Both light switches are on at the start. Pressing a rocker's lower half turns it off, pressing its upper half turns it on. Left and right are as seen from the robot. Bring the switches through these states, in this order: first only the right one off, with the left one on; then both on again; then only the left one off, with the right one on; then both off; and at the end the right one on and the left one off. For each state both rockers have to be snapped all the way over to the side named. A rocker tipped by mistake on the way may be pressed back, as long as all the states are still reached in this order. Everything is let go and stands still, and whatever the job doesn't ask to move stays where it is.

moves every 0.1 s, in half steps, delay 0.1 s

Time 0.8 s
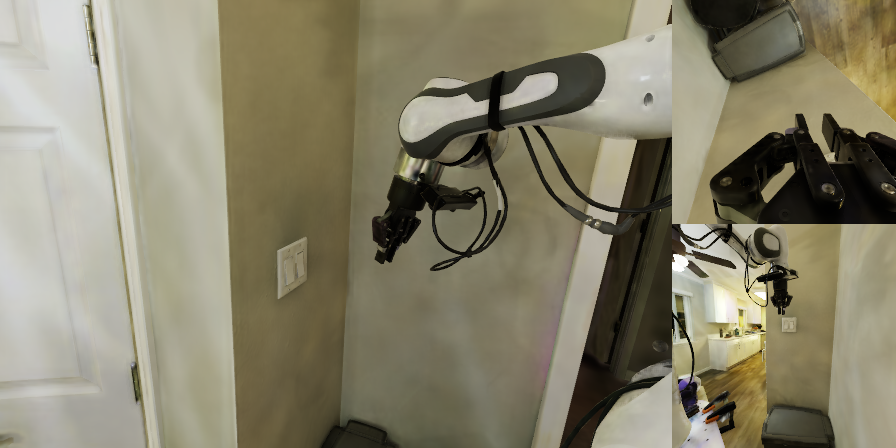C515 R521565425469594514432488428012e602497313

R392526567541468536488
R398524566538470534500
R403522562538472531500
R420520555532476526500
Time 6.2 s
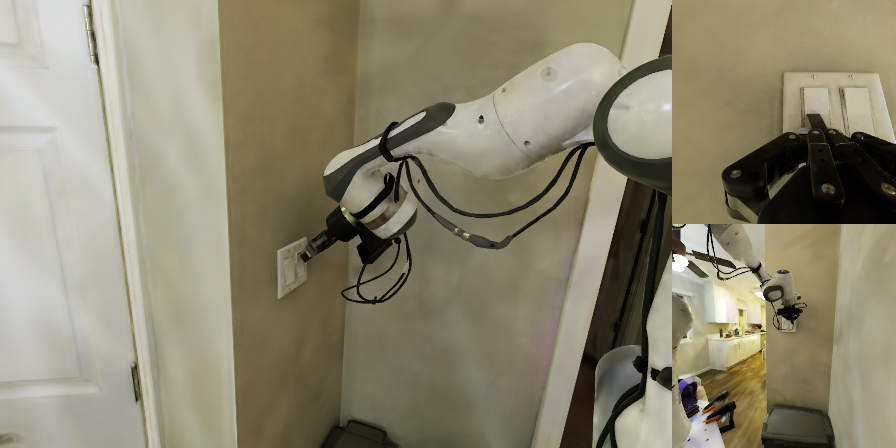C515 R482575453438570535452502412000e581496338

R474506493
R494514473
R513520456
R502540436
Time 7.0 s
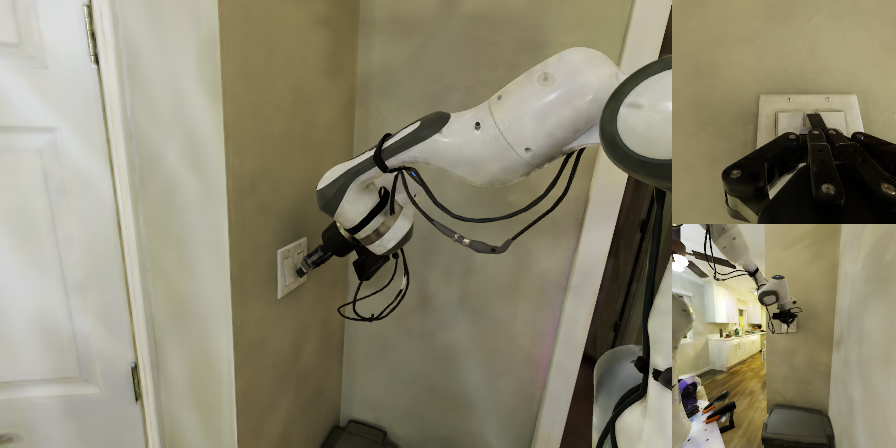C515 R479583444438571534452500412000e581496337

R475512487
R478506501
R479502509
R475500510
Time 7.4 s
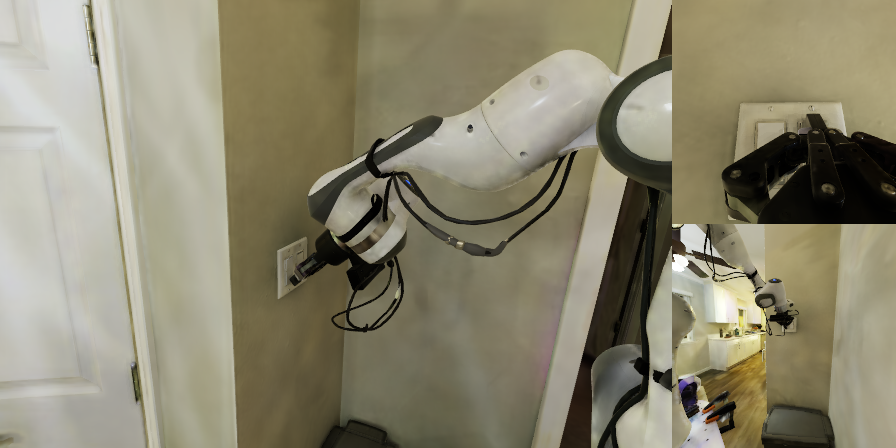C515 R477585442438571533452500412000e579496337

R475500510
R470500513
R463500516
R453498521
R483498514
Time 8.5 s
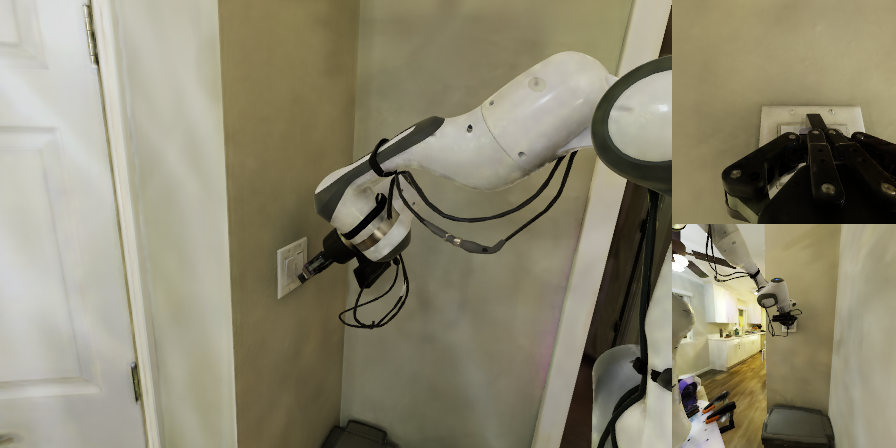C515 R482585447439571536451502413000e579496338

R487496525496496501500
R471498519496494501500
R469504517
R472506514
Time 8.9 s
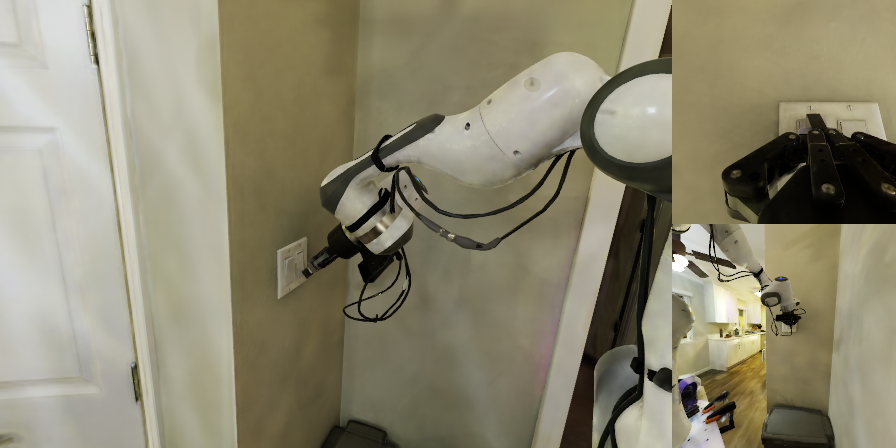C515 R483584451438570536451502413000e578497339

R476506512
R475504510
R500500500500500500500
hold
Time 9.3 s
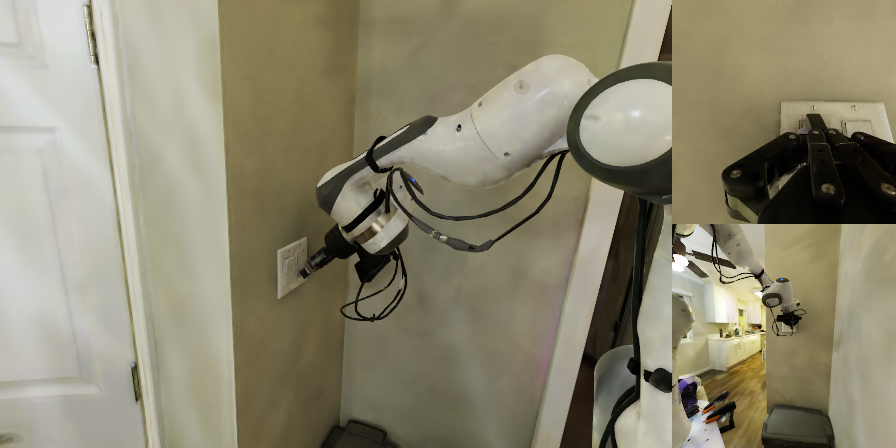C515 R482585452439571535452502413000e576497340

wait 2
R512490491
R527478484
R528452479498498500500
R527428475
R510436479495498503500
R493456485491498504500
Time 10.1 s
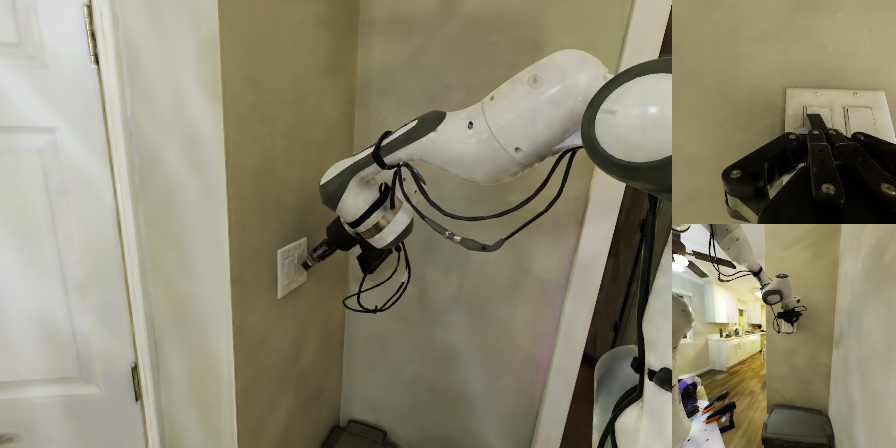C515 R483579453439570537452504413000e579497339

R487484489490498502500
R483496496491498498500
R478498501491498498500
R476498503493498497500
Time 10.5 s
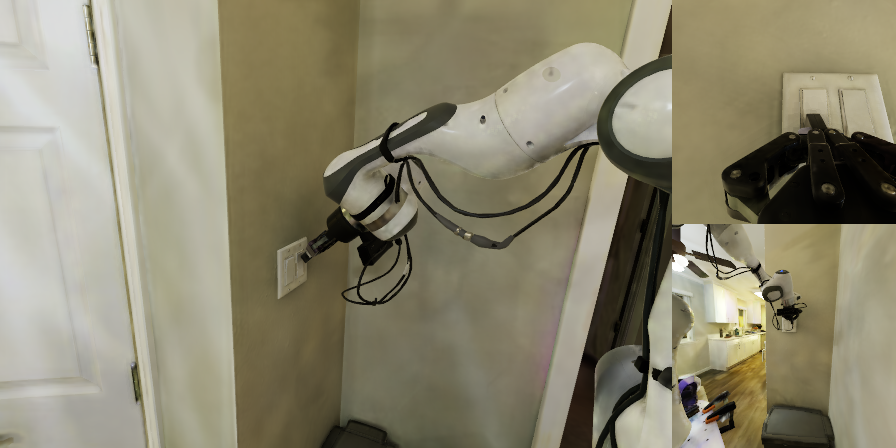C515 R482575452438569536452502412000e582496338

R500500500500500500500
R500500500
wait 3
R515496493
R528494486498500498500
R558472465496500499540
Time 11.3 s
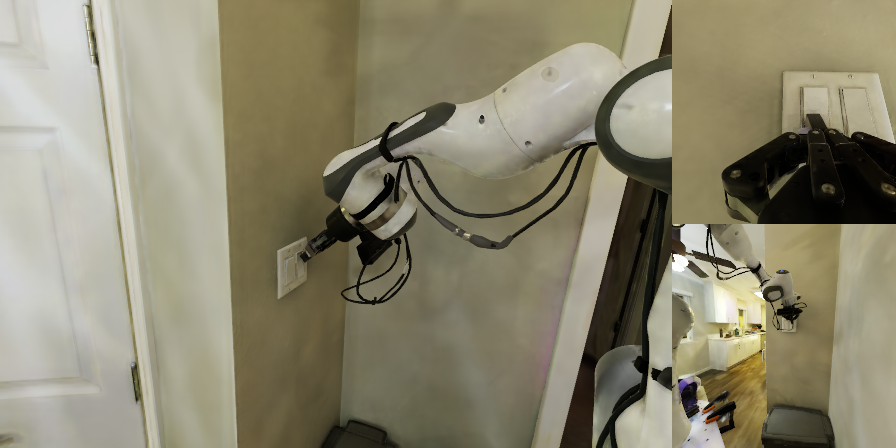C515 R482575453438569536452502412000e583496337

R585452442496500499540
R600436426492500500540
R601430412490498502540
R582442416490496502540
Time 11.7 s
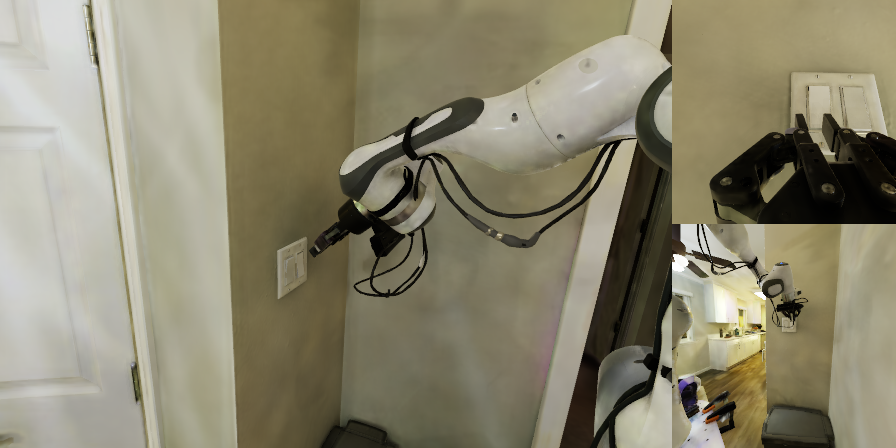C515 R491568451439570537451503413027e590495334

R564458426492496500540
R543482443493498497540
R525500457495500495536
R518512469495500495526
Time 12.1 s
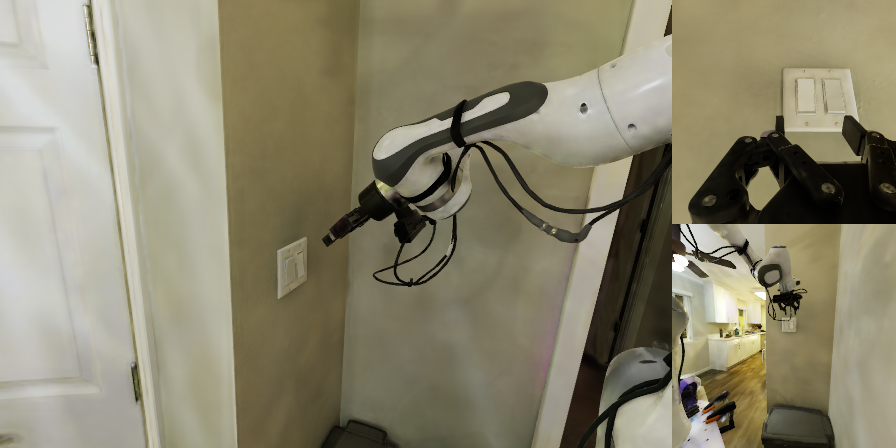C515 R498560444436569535453501412066e602496326

R513516475495500495516
R514514480495500495507
R514510480495500495500
R513506483
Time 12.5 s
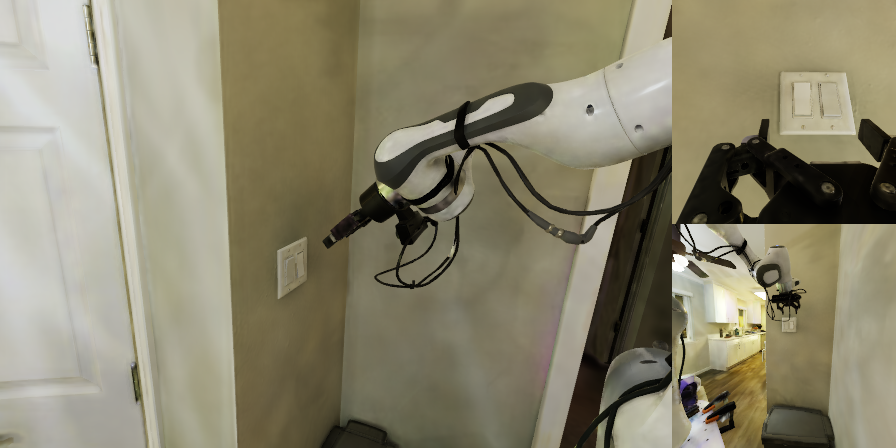C515 R499562442437570534453501412087e603496325

R509500486
R506498490
R503498495
hold
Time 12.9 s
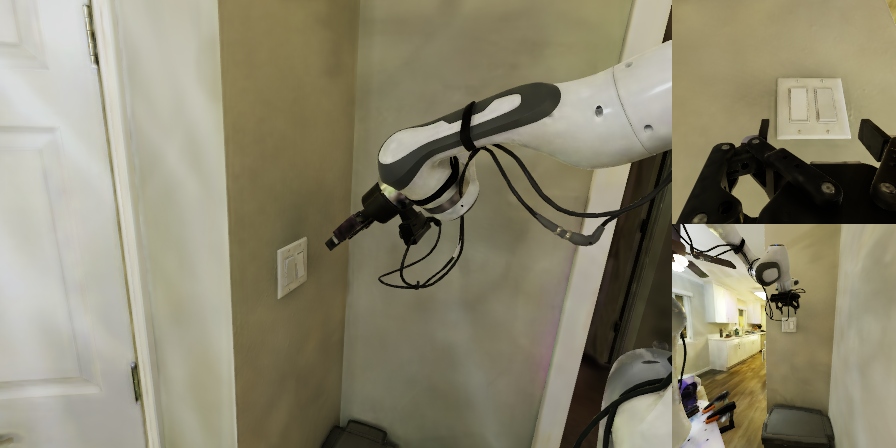C515 R500561440438571533453500412087e604496324

hold
R497502503
R497502503
R497502503
R497502503
R497502503
R497502503
R497502505
R497502505
R499500504
R498498502
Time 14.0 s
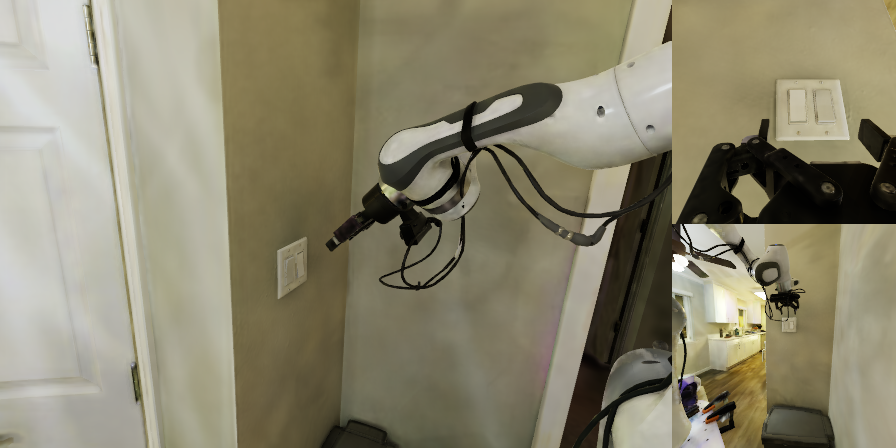C515 R500562440438571533453500412087e604496323

R498496502
R498496502
R498496502
R498496502
R498496502
R498496502
hold
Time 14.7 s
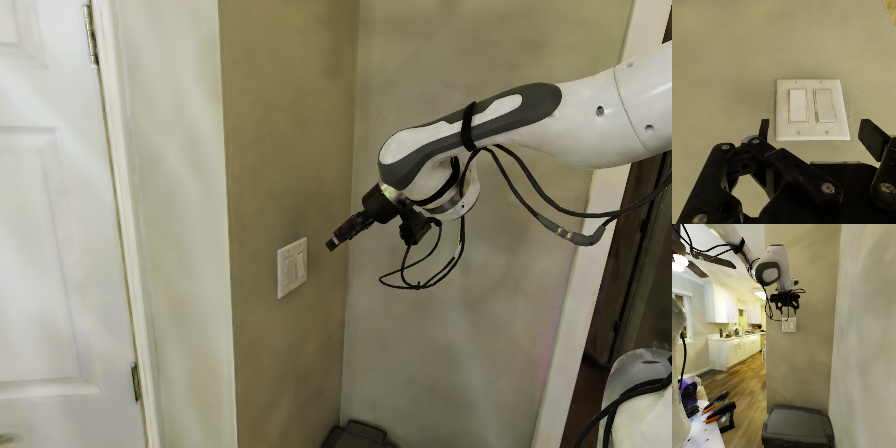C515 R500562440438571533453500412087e604496324

hold
hold
hold
hold
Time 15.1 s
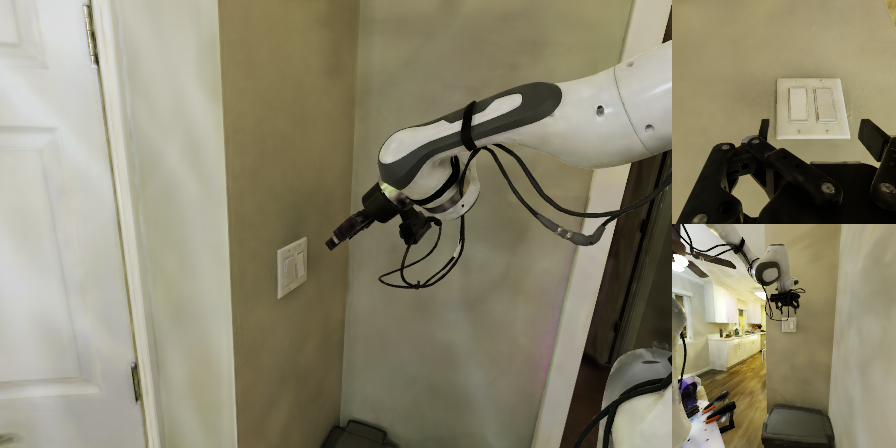C515 R500561440438571533453500412087e604496324

hold
hold
hold
hold
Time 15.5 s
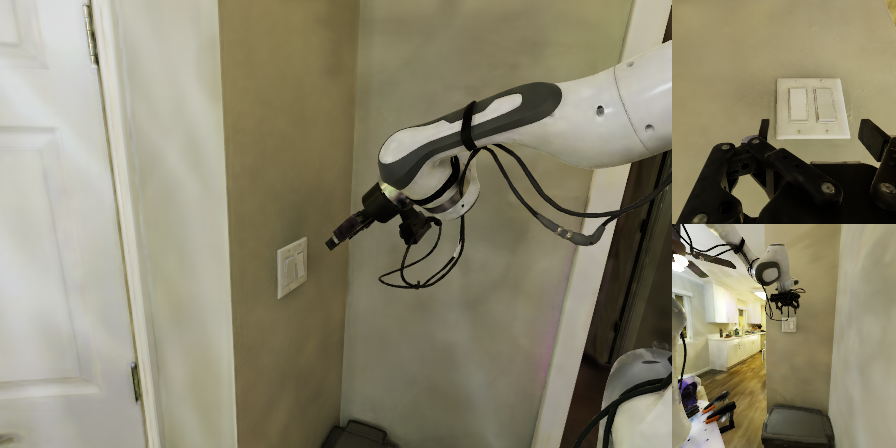C515 R500561440438571533453500412087e604496324

done
